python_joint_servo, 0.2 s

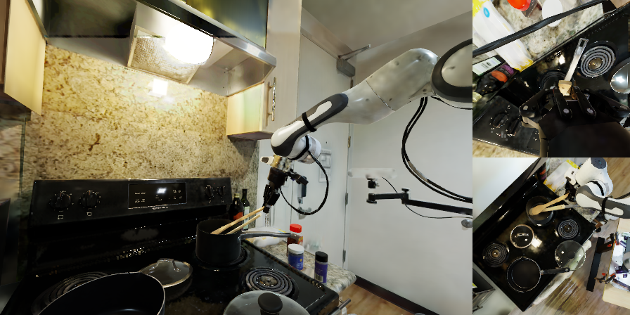R joints 19 7 -45 -116 21 134 -67, 584 -238 184, 29 5 -96, -50 86 -11, 25. Camera 351 498 373, 46 -89 1, -89 -45 5
arm.servo_j([0.329, 0.117, -0.788, -2.028, 0.371, 2.331, -1.173])
arm.gripper.move(0.025)

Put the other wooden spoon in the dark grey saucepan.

arm.servo_j([0.314, 0.211, -0.773, -1.959, 0.416, 2.316, -1.174])
arm.gripper.move(0.000)
